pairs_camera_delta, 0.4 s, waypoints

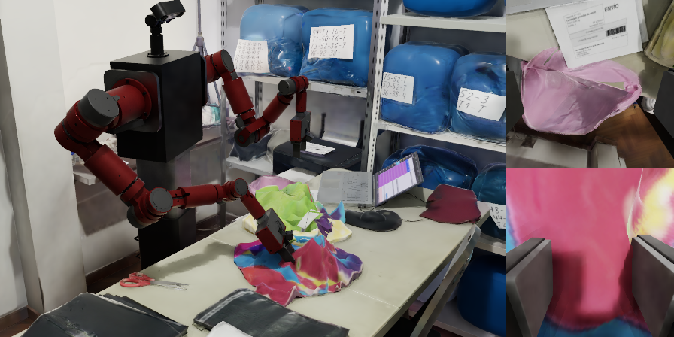R 118 277 1815, 58 79 20, -14 34 -93, 41. L 188 -71 2291, 0 94 35, -33 33 -88, 78. Camera 920, 0 -94 -34

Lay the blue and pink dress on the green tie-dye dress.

R: position x=+0 y=+2 z=+1 rotation rx=-0.1 ry=-0.1 rz=+0.0 grip=-1 | L: grip=-1
